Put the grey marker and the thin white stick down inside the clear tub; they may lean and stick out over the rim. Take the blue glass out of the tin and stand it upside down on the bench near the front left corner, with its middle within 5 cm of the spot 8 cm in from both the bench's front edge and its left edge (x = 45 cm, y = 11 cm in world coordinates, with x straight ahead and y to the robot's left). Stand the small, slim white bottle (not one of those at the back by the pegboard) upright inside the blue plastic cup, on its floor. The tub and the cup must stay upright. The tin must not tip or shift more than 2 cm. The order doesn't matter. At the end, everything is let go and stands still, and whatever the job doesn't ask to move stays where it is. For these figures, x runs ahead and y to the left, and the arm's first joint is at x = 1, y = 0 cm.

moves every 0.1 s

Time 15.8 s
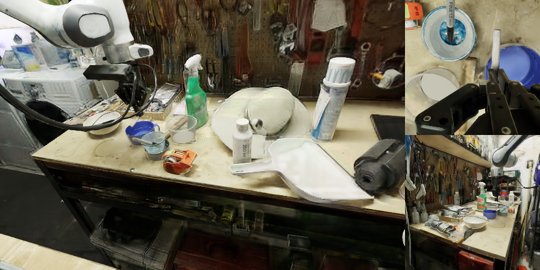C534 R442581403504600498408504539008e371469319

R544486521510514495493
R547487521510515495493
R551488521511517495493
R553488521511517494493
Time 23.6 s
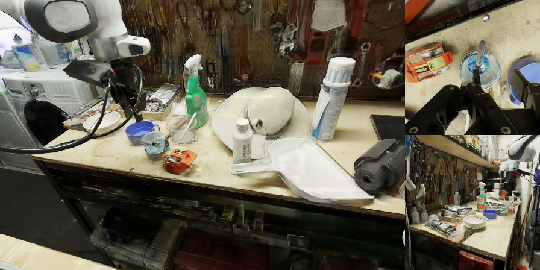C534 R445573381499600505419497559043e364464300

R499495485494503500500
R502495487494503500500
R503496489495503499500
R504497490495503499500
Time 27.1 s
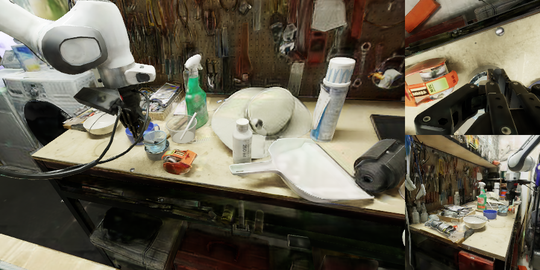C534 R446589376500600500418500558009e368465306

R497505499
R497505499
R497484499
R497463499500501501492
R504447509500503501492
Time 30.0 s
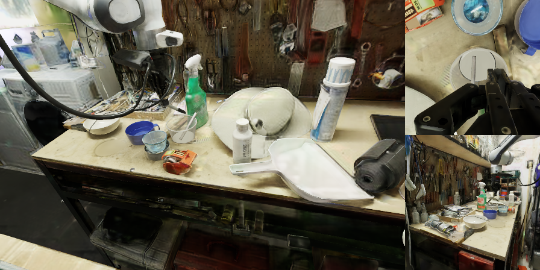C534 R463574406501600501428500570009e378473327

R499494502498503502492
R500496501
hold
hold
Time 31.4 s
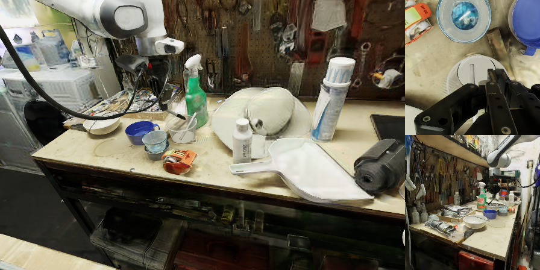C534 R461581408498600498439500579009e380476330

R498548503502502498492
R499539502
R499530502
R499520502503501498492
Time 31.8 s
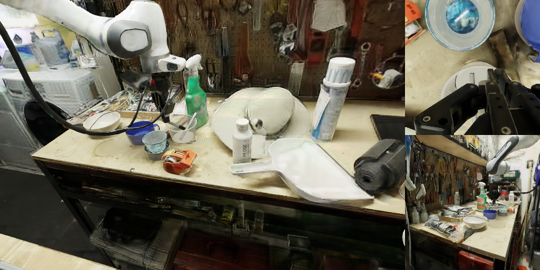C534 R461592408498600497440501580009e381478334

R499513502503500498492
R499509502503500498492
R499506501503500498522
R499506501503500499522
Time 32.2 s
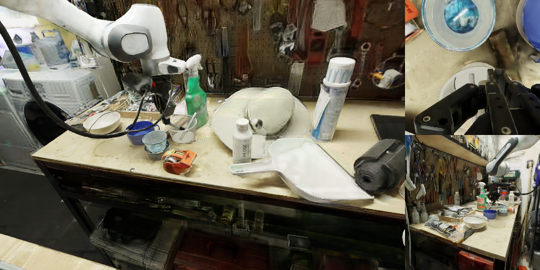C534 R461594408498600497440501580014e382479335

R499506501503500499521
R499505501503500498512
R499504501502500498500
R498503500
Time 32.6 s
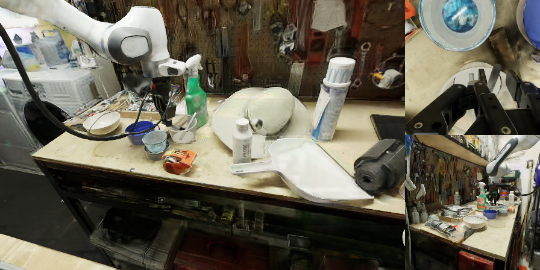C534 R461595408499600499441501581031e382479335

R498501500
R498499500
R498498500
R499497499
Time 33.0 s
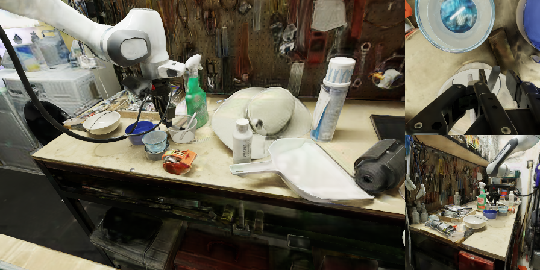C534 R461596409500600499441500580031e382479335

R499497498
R499497498
R505479494
R511461490
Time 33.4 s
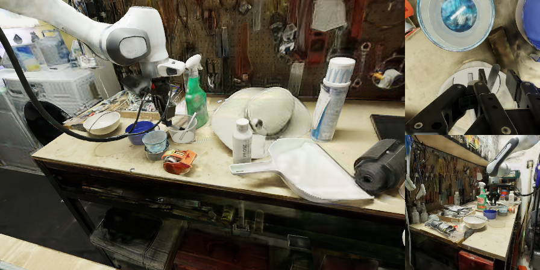C534 R461594408500600500441500581031e381478334

R523451479500502501511
R534447470499504501511
R543450463498504501516
R548455460497503501507
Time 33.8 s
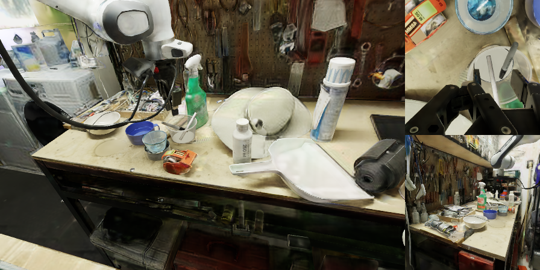C534 R471579401501600503446498584045e381475328

R546465464497502502513
R542472468497501502507
R538478473497501502506
R537483476497501502507
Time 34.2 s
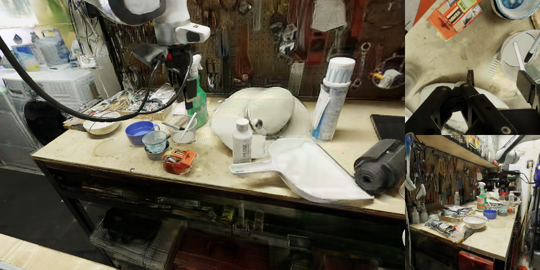C534 R483569390501600502449499586056e383474325

R539486477497501502507
R540489477497501502505
R543492476497501502509
R544494475497501503509
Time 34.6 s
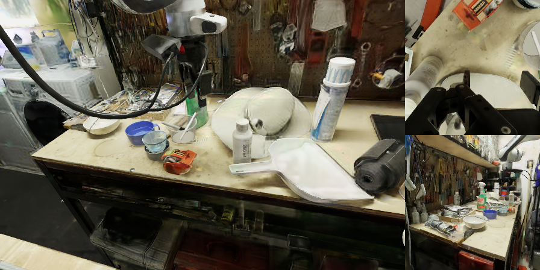C534 R493564381502600502452499588068e386476325

R544496475497502503508
R545497475497502503516
R546499475497502502517
R543500477497501502515
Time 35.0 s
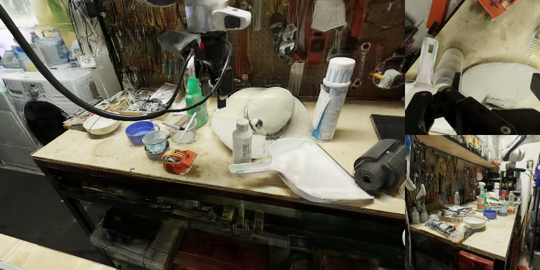C534 R503562374501600502456498590084e392479325

R534501484497500502505
R529502487497500503500
R526503489497499503500
R524503490497499503500
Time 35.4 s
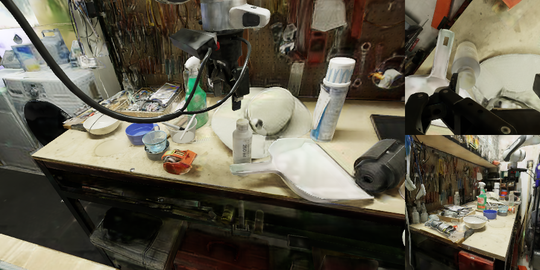C534 R511561368501600502458499591088e397482326

R522504490497499502500
R520504491498499502500
R517504493498499502500
R515504493498499503500
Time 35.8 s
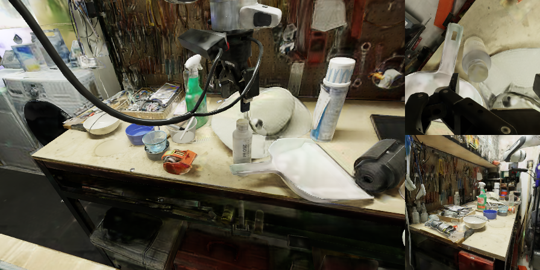C534 R516561365502600502459499591088e400484327

R513503494498499503500
R513504494498499503500
R513504494498498503500
R511504496498498503500
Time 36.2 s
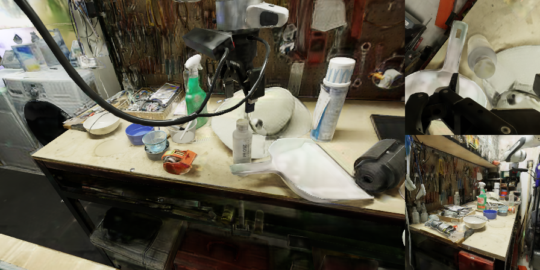C534 R518561363502600502460499592088e402486327

R508505497498498502500
R506505499498498502500
R505505499498498502500
R505504499498498502500
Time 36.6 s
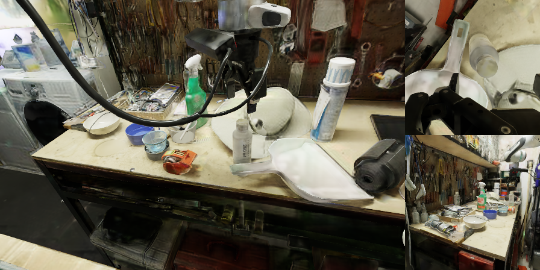C534 R518561363501600502460499592088e403487327

R505504499498498502500
R506503500498498502500
R506501500
R505499501
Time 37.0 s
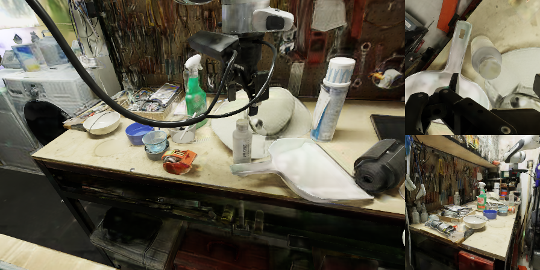C534 R519563363499600500458500591088e405489328

R502497501
R500497501
R498497501
R498499500
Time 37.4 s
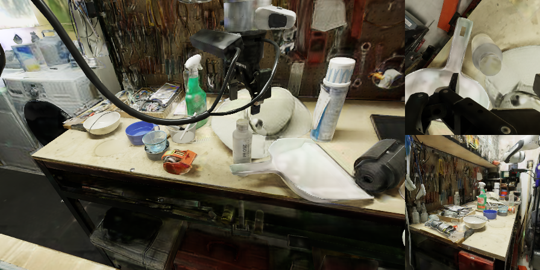C534 R520562363499600499458500591088e405490328

R498500500
R498500500
R498500500
R498500500
R498500500
R498500500
R498500500
R498500500
R498500500
R498515499
R498530499
R499535499
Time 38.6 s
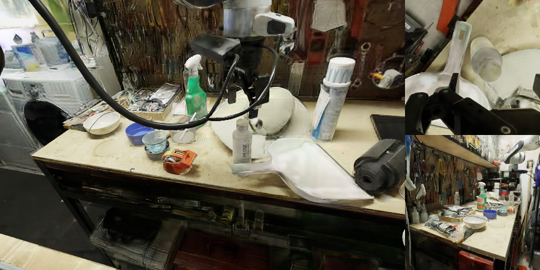C534 R519566363498600499458500591088e406490328

R502543499
R505547500
R506543500
R507535500
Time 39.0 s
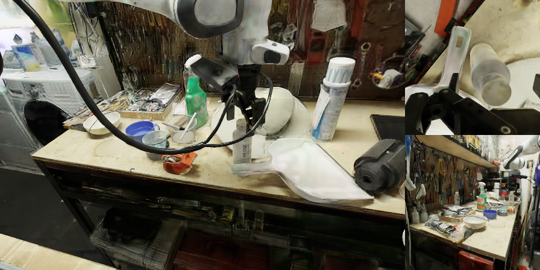C534 R518578362497600500459499591088e406491329

R507526501500500497500
R507516501500500497500
R507510502501499497500
R507506502501499497460
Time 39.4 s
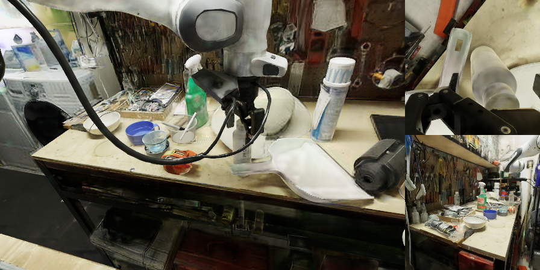C534 R518583362496600500459499591087e407492330

R508505501501499497460
R508505501500499497460
R508504501500499497460
R508504501500499497460
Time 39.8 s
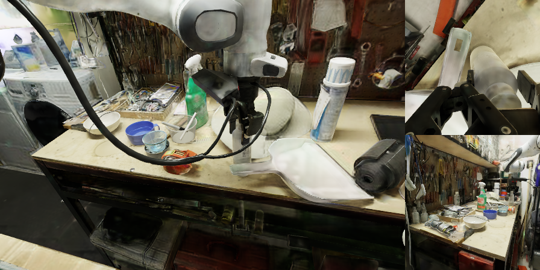C534 R518583362497600500459499591053e407492330

R508504501500499497460
R507505501500500497460
R505505500500500497460
R503505500500500498460
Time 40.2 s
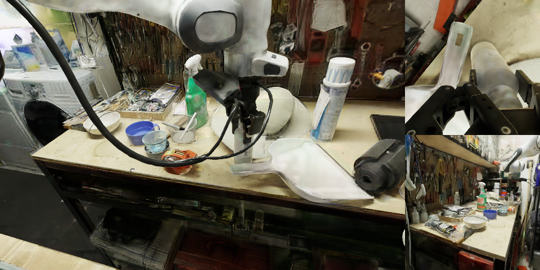C534 R519583363499600500458499591050e407492330

R501505499
R499505499
R498505498
R498505498
R494484500499502501490
R490463503499503501490
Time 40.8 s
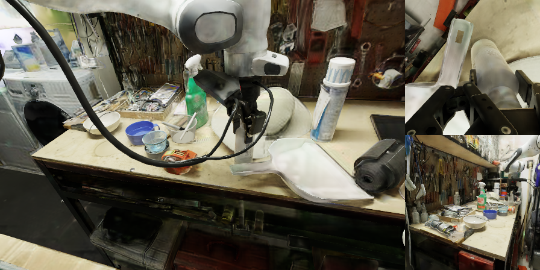C534 R520583363500600501458499591050e406491330

R478456509499507501490
R467450515499510501490
R457450518499513502490
R462461510498510502490
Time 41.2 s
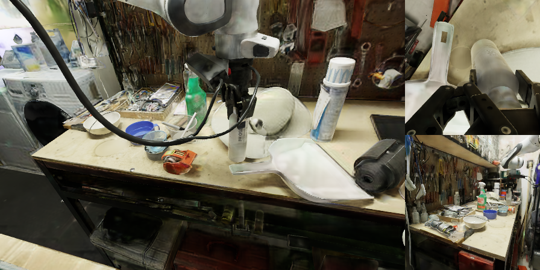C534 R517575369502600502463498593050e403488330

R459466506497510503490
R457468504497511503490
R453467506497512503490
R460470503497509502490
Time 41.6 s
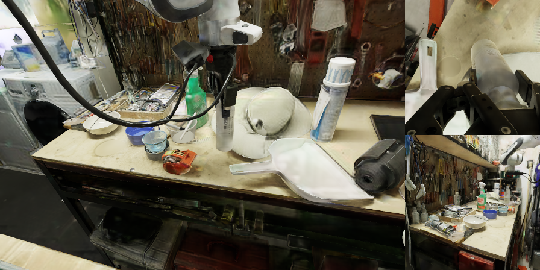C534 R507568375501600503472498596050e396483329

R458469505497509502490
R456468505497511502490
R452466507497512502490
R460470502497510502490
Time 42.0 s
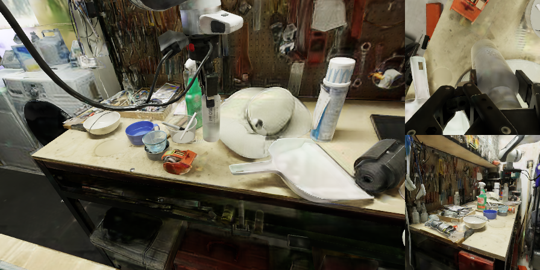C534 R498563381501600503480498598050e390479327

R459470503497510502490
R457471503497511502490
R453471506497512502490
R461474502497509501490
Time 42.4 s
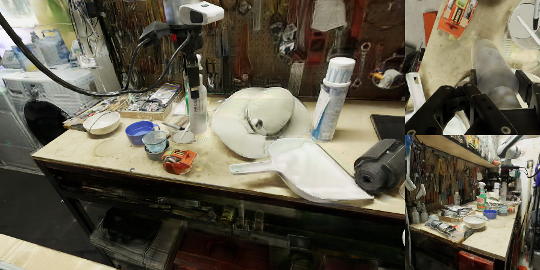C534 R488559387500600503488497599050e385475325

R459474503497510501490
R457475504497511501490
R453474507497512501490
R461477503497509501490
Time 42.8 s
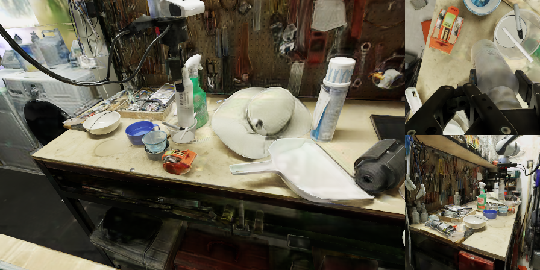C534 R479555392500600503495497600050e380472323

R459478504497510501490
R458479504497511501490
R454479506497512501490
R462481502497509501490
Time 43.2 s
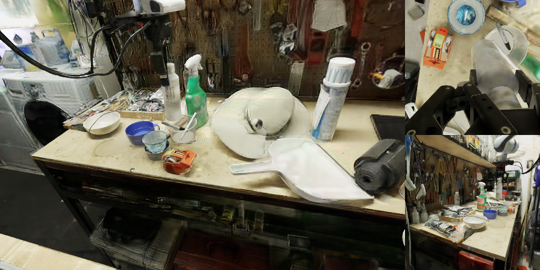C534 R468553398500600503503497600050e376470320

R461482503497509501490
R459483503496510501490
R455484506496512500490
R464484502496510500490
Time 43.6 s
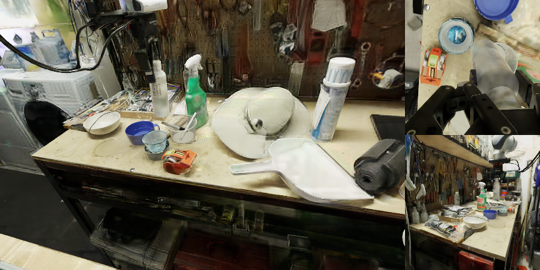C534 R458552404499600503511497599050e373469319

R463486502497510500490
R462488503497511500490
R458489505497513500490
R467489502497510499490
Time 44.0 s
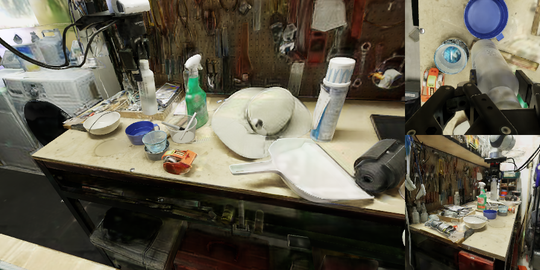C534 R449552409498600503518498598050e371468318

R468495502497511499490
R469502503497513498490
R469507504498515498490
R475504503498512498490
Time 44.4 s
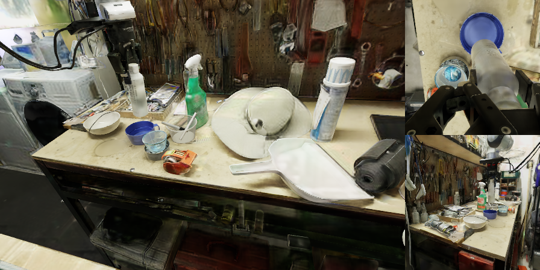C534 R438556414497600501529500596050e369468318

R483506499498510498490
R491506496499509497490
R496507494499509497490
R497507494499508497490
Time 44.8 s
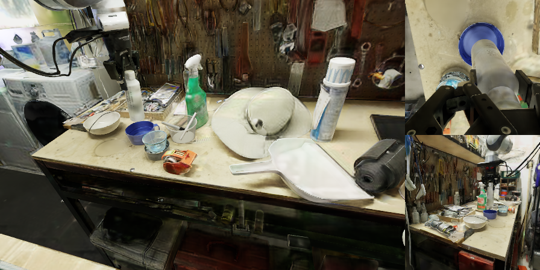C534 R434562415497600501535500594050e369468318

R497504494498507497490
R497501495498506497490
R498500496499505497490
R499499497499505498490
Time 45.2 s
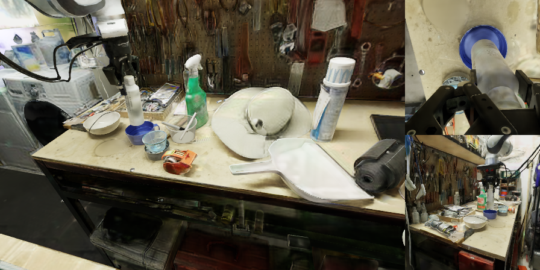C534 R433566415498600501538500592050e369468318

R499499497499505498490
R499499498498505498490
R499497498498505498490
R500495498499504498490
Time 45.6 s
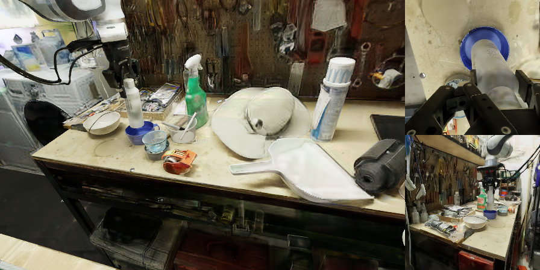C534 R432568415498600501540500591050e369468319

R501493498499503498490
R502491498499503498490
R501490497499503498490
R501490498499503498490
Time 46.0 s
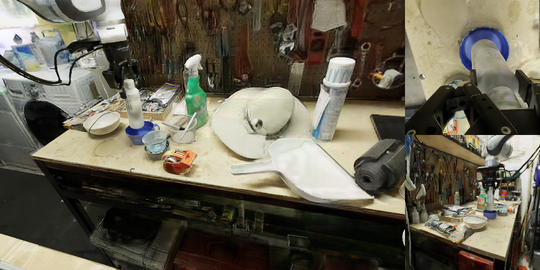C534 R432568415498600501542500591050e369468319

R501490497499502498490
R501491498
R500492498
R500494498
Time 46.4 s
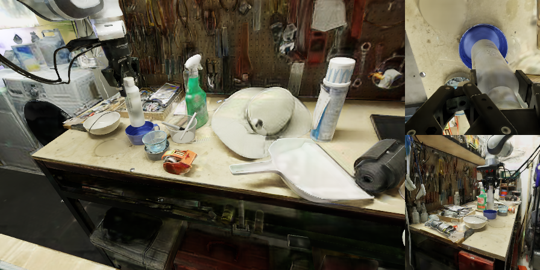C534 R433566415500600501543499590050e368468318

R499497498
R499500498
R499501498
hold
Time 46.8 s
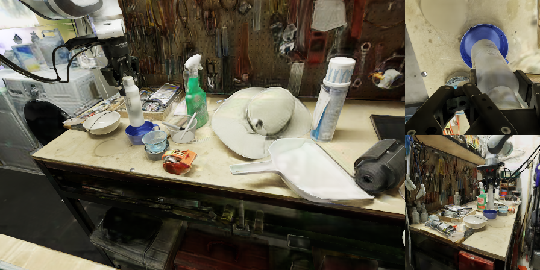C534 R433566414500600501543499590050e368468317

hold
hold
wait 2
R501515501
R501530502
